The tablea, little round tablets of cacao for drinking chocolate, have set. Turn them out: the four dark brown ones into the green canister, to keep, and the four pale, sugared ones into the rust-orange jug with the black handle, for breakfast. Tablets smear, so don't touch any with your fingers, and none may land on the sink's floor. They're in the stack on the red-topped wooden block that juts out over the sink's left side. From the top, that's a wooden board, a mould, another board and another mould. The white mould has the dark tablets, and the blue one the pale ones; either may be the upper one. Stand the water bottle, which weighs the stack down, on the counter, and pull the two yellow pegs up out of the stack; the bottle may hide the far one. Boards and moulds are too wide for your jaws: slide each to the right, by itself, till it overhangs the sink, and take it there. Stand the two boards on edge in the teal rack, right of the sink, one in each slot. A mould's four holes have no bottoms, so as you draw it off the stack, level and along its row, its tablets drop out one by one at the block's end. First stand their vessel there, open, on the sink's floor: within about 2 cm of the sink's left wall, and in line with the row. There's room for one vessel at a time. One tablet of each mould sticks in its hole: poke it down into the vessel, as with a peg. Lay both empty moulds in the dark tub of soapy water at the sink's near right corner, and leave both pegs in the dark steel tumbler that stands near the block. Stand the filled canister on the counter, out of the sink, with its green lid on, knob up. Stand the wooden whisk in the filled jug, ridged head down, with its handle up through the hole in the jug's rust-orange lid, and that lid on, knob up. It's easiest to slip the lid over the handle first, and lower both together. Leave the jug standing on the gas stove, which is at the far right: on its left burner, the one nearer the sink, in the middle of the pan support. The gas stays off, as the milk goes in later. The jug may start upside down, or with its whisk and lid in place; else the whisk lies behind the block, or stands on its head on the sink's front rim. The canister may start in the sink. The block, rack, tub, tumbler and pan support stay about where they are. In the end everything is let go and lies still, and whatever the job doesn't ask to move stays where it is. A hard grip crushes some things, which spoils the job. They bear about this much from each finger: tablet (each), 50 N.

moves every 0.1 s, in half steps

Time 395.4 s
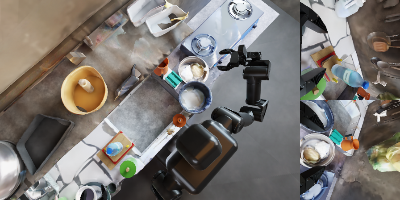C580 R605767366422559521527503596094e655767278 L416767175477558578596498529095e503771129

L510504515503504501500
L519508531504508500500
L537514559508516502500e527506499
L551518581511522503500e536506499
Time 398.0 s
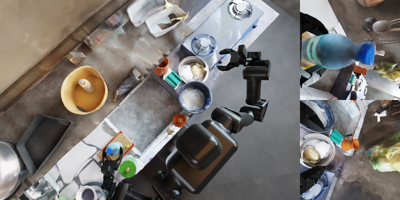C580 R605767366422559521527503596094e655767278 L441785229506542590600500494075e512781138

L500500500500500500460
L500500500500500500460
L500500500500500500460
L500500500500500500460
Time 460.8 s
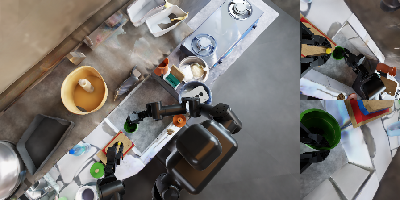C580 R452851273432571481473499596010e574786288 L448791231510577563599500485016e478727118

R497494602498524501491
R500498605498524501491
R501500606500526500491
R500496605501526502491e500488530
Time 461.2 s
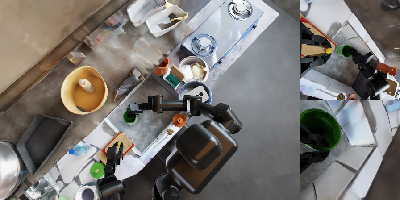C580 R452851293430571492490501599010e575785291 L448791231510577563599500485016e478727118

R499496603501524502491e498484533
R498494604503522501491
R497494595500522500491
R497504561501514502491
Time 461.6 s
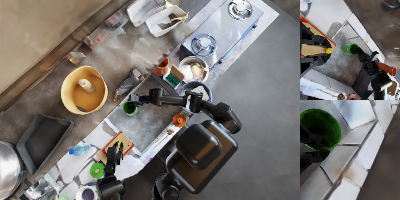C580 R453852312430571504505499600010e574783295 L448791231510577563599500485016e478727118

R495512528499506503491
R496512505498502501527
R496500502500500500527e497494511
R496496502501500502523e500494512
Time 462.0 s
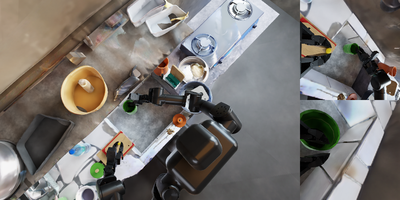C580 R452853313429571504507501600030e573782295 L448791231510577563599500485016e478727118

R501498506503500501509
hold
hold
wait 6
R504484500
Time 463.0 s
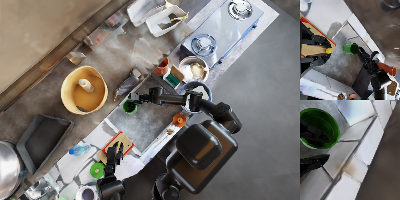C580 R452853314429571505507500600036e574782297 L448791231510577563599500485016e478727118

R506466499
R514428501
R525400504499502503500
R551396531502512512500
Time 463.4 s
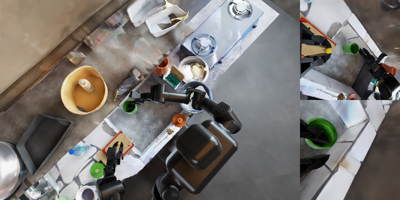C580 R457838315428569506509500600036e581782300 L448791231510577563599500485016e478727118

R576410552504520516500
R597428561504524516500e612514500
R594422558503522519500
R596426559504526516500
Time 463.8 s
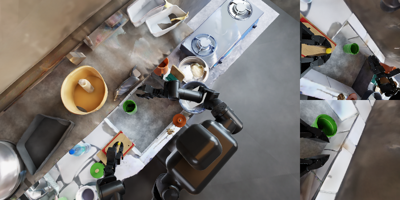C580 R475822328423561521525498597036e601785299 L448791231510577563599500485016e478727118

R597426561504530516500
R604434557500540512500
R612442562497552506500
R600458545492560502500e490540394
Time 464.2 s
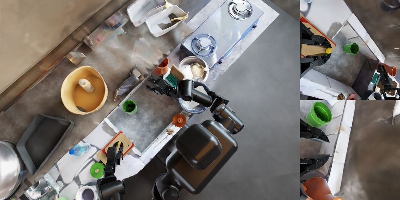C580 R497809340431556545555500584036e612788288 L448791231510577563599500485016e478727118

R594474538489564497500e452540387
R581490524484564493500
R575496525485566490500
R561498516484560493500
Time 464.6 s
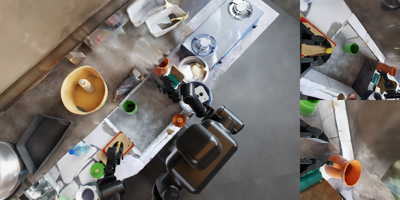C580 R514807345462565565587502549036e599794269 L448791231510577563599500485016e478727118

R555498518486556492500
R544504517491540491505
R523504508494524497505
R508502502496512500500e500500509
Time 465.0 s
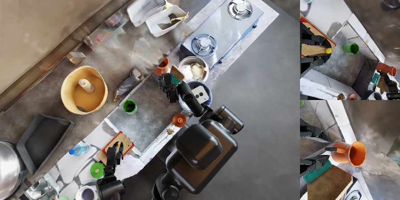C580 R522807348482570569597500525039e595794269 L448791231510577563599500485016e478727118

Re503500510
hold
hold
hold
R498508505500510500500
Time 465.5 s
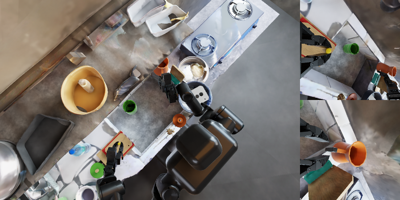C580 R522808348484571569597500523040e595794271 L448791231510577563599500485016e478727118

R498518513500520500500
R492534523500518500500e499498519
R491544534500514500500e508496535
R496542539499508498500
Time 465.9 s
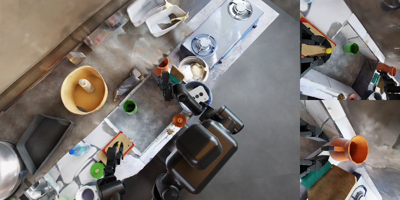C580 R521814354492571570599500511040e595793274 L448791231510577563599500485016e478727118

R494536531
R499518519500500500460e511496524
R502506508502500499460e511498517
R498500501502500499470
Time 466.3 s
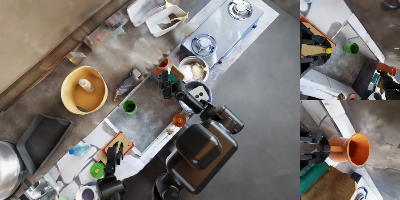C580 R521817357492570571599500511016e597793277 L448791231510577563599500485016e478727118

R497502499500500500485
R499500498500500500485
R499500498500500500485
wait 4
R499480498500496500490
R499460498500492500490
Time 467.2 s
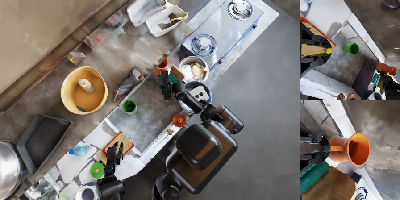C580 R520816356491571570599499513016e597793278 L448791231510577563599500485016e478727118

R482446471501472502490
R466442441501452502490e540492535
R457460414503438501490e559488541
R459478404504430500490
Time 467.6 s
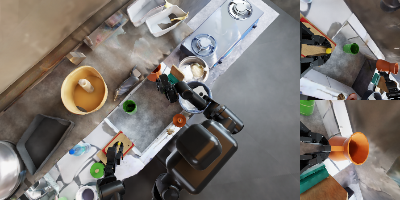C580 R512808342466571561588501548016e604791284 L448791231510577563599500485016e478727118

R467492397502428499490
R479494404504430498490
R486496407503430501490
R489498406503428501490
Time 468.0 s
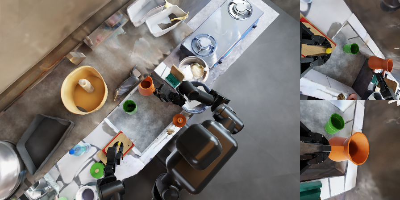C580 R507807320439571535551501586016e616785294 L448791231510577563599500485016e478727118

R491502409504430500490
R487504409502430499490e540434585
R477514412502428499490e519432588
R469524419504428500490
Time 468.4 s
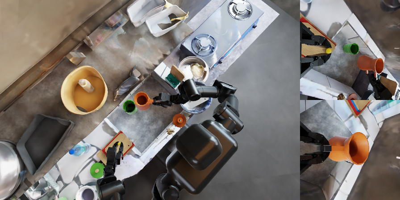C580 R503810301429571500501501600016e622774309 L448791231510577563599500485016e478727118

R461542416503428501490
R454556420503430501490
R449574423502430499490
R443584426502430499490
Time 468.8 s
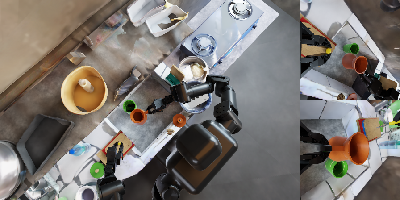C580 R493823284438570465451500587016e612768318 L448791231510577563599500485016e478727118

R453604435502444499490
R462620443502460499490
R482636455501478497490e450552450
R491638466499492498490e465556437
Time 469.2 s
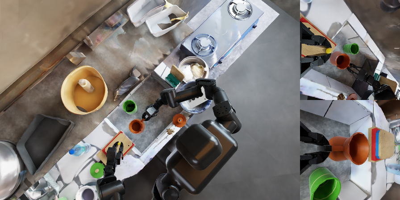C580 R486847273449571451430498571016e597774314 L448791231510577563599500485016e478727118

R482612451
R467584440
R447542429
R444526431
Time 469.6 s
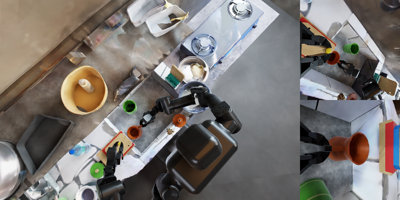C580 R479862261450571451430500571016e587782303 L448791231510577563599500485016e478727118

R462522455
R481526483
R495520503502502499525
R496506502500502500525
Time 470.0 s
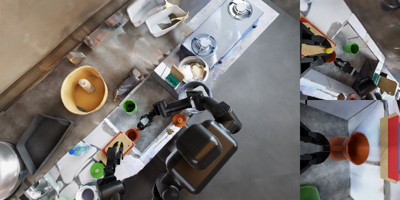C580 R475866256450571450430500572018e582783298 L448791231510577563599500485016e478727118

R498500501500500500522
R499500503500500500509
hold
hold
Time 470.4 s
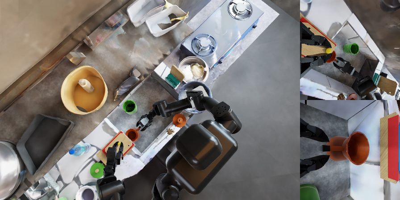C580 R475866256450571450430500572039e582783299 L448791231510577563599500485016e479728118

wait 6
R510486510 L488500486500492500490
R520472521 L474500473500486500490
R532440537505496509500 L449498448501474502490
R536410544509490516500 L429498429501464502490
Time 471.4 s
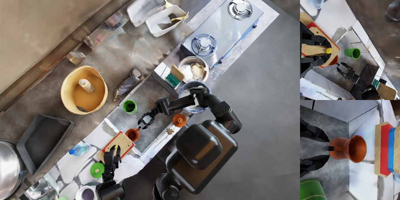C580 R480858261448570451428496570039e588781304 L441791223501577564600500498016e484729115

R511398533517478534500 L412500414500456500490
R483396514523466551500 L407498410500452500490
R475404500527462554500 L421506422501458502490
R475414505527466554500e511484519 L440512441501468502490
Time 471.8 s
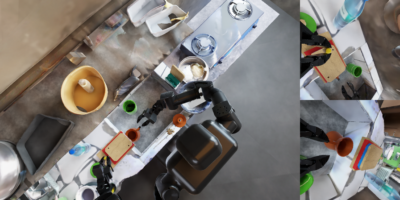C580 R476837264437558448422459548039e595775313 L424792207482576562596501528016e493731112

R472426499526470556500e504494507 L470532471500480500490
R470442498525474557500 L491548491500488500490e506524503
R469462490526478559500 L510542510501494497490e502524504
R462474484525482562500 L517526518
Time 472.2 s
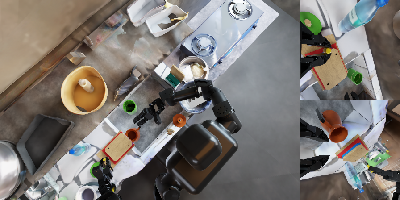C580 R469824263425537445444421523039e592775313 L423800205477577560593500536016e495735112

R464490472522484561500 L521510525
R461498476520486562500e447518465 L527504529
R465500474518488558500e443516463 L528500530
R464500481516490555500 L529500532
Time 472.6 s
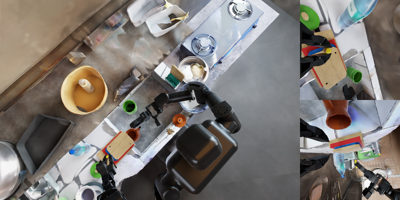C580 R462822257420509441484401506039e582777308 L427801210476577560593500537016e494736112

R475502484515492540500 L527498529
R481504490509496525500 L524498528
R492502498504498511500 L514500517
R497504499 L508500510
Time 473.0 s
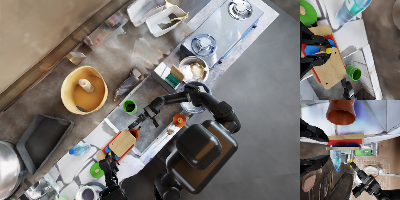C580 R458822255421500438500400500039e575777304 L431801213477576560593500536016e493737113

hold
hold
hold
hold
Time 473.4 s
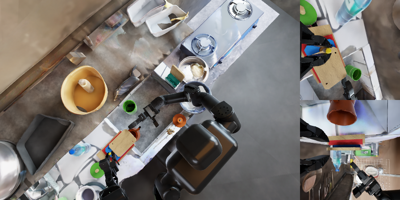C580 R458822255421500438500400500039e574777304 L431801214477576560593500536016e493737113

hold
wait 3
R492500482 L497486495
R483498466 L492474490
R477498458 L493464495501504502490
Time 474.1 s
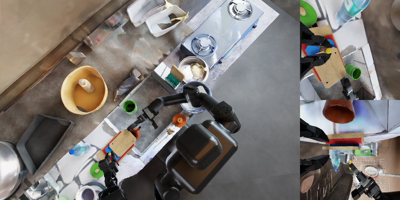C580 R456821251422500438501400500039e573778302 L431797213478577560594499535016e493736113

R477502458 L497464499501510502490
R487504475500500500461 L497478499499506503490
R496506493500500500461 L495494498
R500506504501502497470
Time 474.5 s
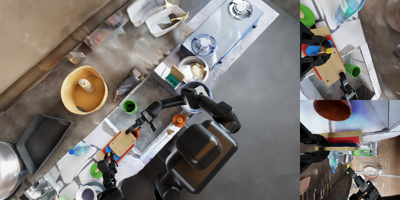C580 R453822247422500438500400500010e570778300 L431794213479576561595500532016e493735113

R501502502499502498490
R501500502500500500491
R500502504500502500491
R499500503500502500491
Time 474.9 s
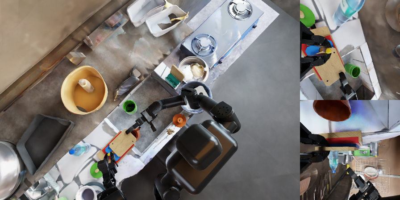C580 R454822247422500438500400500010e570778300 L431794213479576561595500532016e493735113

hold
hold
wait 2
R511490512
R521478522
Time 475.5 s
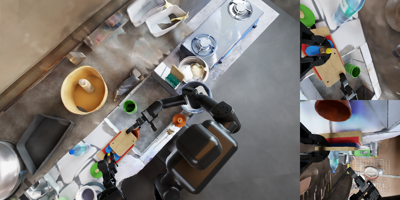C580 R455821248421501438500400499010e574778302 L431794213479576561595500532016e493735113

R545464553504500495491
R564454570509498491491
R575446591513498491491
R579440594517498489491
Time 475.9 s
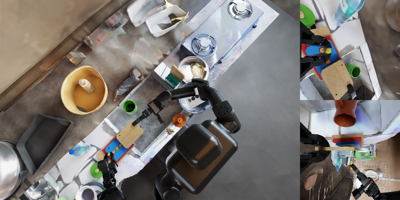C580 R469814264422512439491401492010e590772315 L431794213479576561595500532016e493735113

R577436599521500484491
R574434598523498480491
R567428598529496475491e566428550
R561428603534498470491e553424542
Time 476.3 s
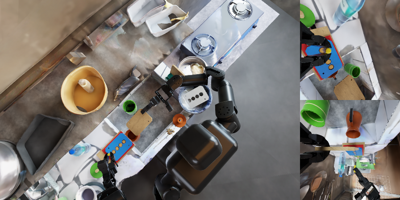C580 R484803285428538443472408474010e605758327 L431794213479576561595500532016e493735113

R556420606537498468491
R554422607540496464491
R554422607540496464491
R555426609542498464491
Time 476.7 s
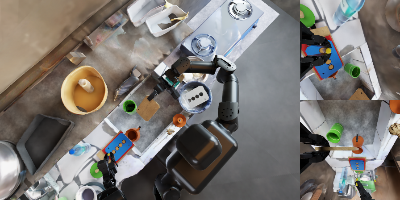C580 R497789307445571457450430450010e609742334 L431794213479576561595500532016e493735113

R563436611542498464491e493446517
R568444611539498467491e491456512
R572456611536500469491
R579462612535502467491
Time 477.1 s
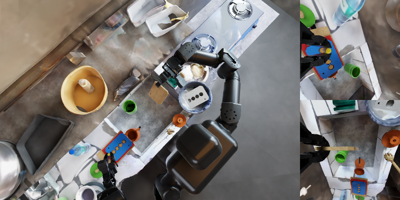C580 R513780329467592479436462434010e608732337 L431794213479576561595500532016e493735113

R586476610535504467491
R588482607534504470491
R586492599530502472491
R581498593529502473491
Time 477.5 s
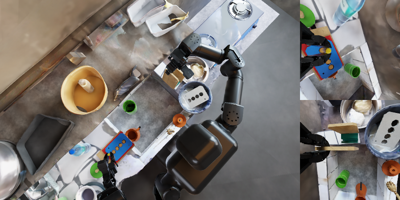C580 R531777350488599502430493429010e610726338 L431794213479576561595500532016e493735113

R546520555516502484491
R516536521506502494491
R505528502
R502510499
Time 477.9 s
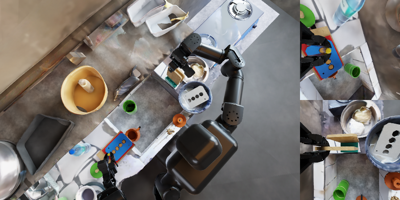C580 R535782355493599507429500430010e611726337 L431794213479576561595500532016e493735113

hold
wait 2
R502512499
R503524496502500504491
R505526497
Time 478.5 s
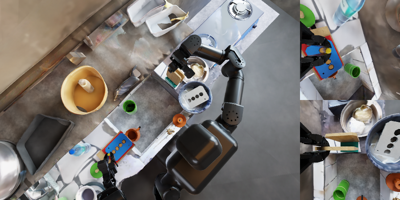C580 R536785355492599508429500430010e612727337 L431794213479576561595500532016e493735113

R504522498
R500530500
R500538500
R501538497
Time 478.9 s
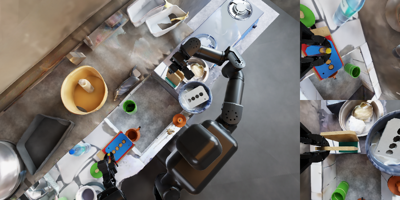C580 R536791355491599508429500430010e613729337 L431794213479576561595500532016e493735113

R499534498
R499520498500500500519
R499508498500500500519
R498500501500500500517
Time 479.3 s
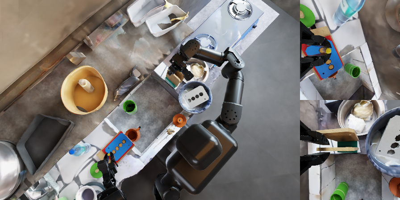C580 R536795355491599509429500430024e613730337 L431794213479576561595500532016e493735113

R500502500500500500507
hold
hold
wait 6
R500480500 L489500488
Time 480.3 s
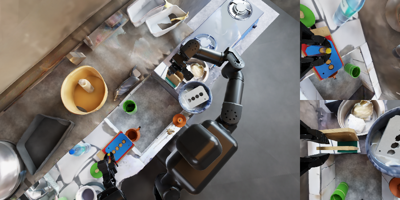C580 R536794355492599508429500430028e613730337 L430794213479576561595501531016e493735112

R500462500 L478500476
R485436485497500506500 L461502458
R474422469491500512500 L451504447
R445452437482502526500 L465526462499494498490
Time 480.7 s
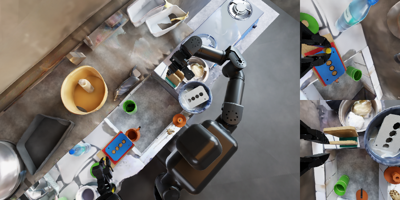C580 R531783349484599502428490431028e614728337 L422795205479576561595501532016e494734112

R421492411475504537500 L487544484501492497490
R418514392470502537500 L504548498501494497490
R420514391468502538500 L503542501500494500490
R418514392468504538500e513552486 L504522503
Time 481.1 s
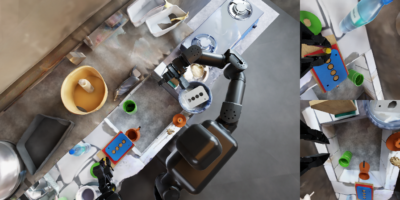C580 R513784328457589483434456439028e617733335 L422803204477577560593500536016e494735112

R421516393469504535500e507560484 L503506501
R417516386468502538500
R419516389468502538500
R422528387467500536500
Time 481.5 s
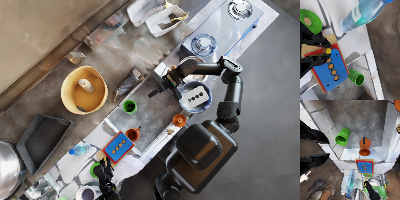C580 R495787307434567466450427454028e616745331 L422804204477577560593500536016e495735112

R423536389466500534500
R427552392467498532500e464602456
R432564396468496529500e454608445
R435576403469494526506
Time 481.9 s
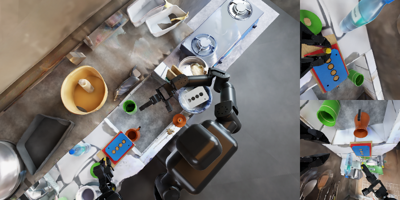C580 R479796285421539453472409471028e608763323 L422804204476577560593500536016e495736112

R438584411471492525506
R443594413471492523508
R445598416472492520505
R448596421476490518506
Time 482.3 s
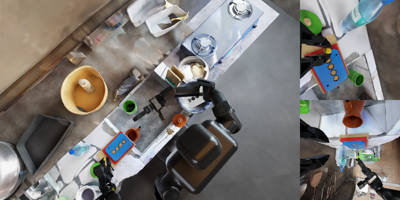C580 R468810270419516443490401487036e595776312 L422804204476577560593500536016e495736112

R449590428477492517500
R461566450485494510500
R475550466491496505500
R486522492
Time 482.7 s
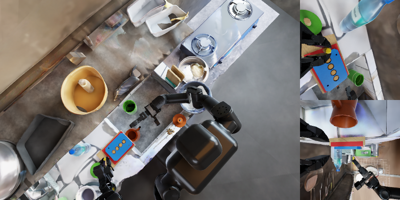C580 R460824257421500438500400500039e577780301 L422804204476577560593500536016e495736112

R495510496
hold
hold
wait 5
L509500509
